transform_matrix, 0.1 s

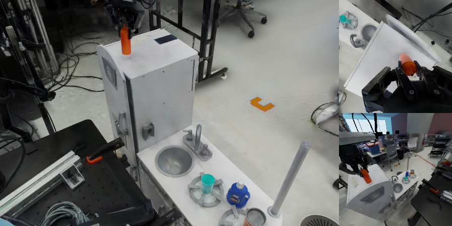R 546 474 475, -10 -2 -99, -61 79 4, 33. Camera 190 -365 924, 40 62 -67, 84 -54 0
matrix: -0.785 -0.612 -0.098 0.546 -0.613 0.790 -0.025 0.474 0.092 0.041 -0.995 0.475; gripper: 0.033

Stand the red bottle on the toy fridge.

matrix: -0.793 -0.605 -0.067 0.555 -0.603 0.796 -0.056 0.482 0.087 -0.004 -0.996 0.470; gripper: 0.000
